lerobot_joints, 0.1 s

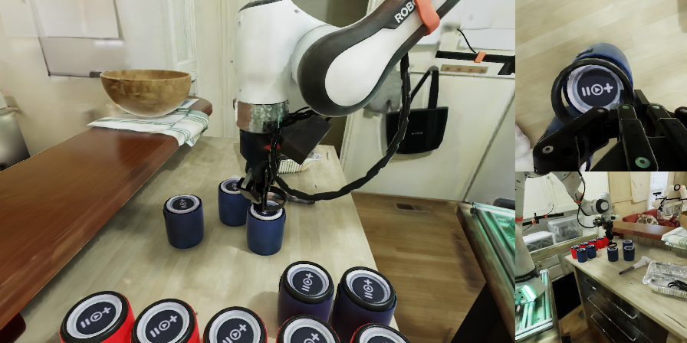R joints 10 22 12 -115 -13 134 32, 565 200 132, 0 -9 -100, 4 100 -9, 6. Camera 372 624 440, 38 -80 -45, -89 -45 4
{"j1.pos": 9.9, "j2.pos": 22.0, "j3.pos": 11.5, "j4.pos": -114.6, "j5.pos": -13.3, "j6.pos": 134.3, "j7.pos": 32.0, "grip.pos": 7}

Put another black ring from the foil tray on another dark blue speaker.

{"j1.pos": 9.4, "j2.pos": 22.1, "j3.pos": 11.8, "j4.pos": -114.9, "j5.pos": -13.0, "j6.pos": 135.8, "j7.pos": 30.1, "grip.pos": 0}
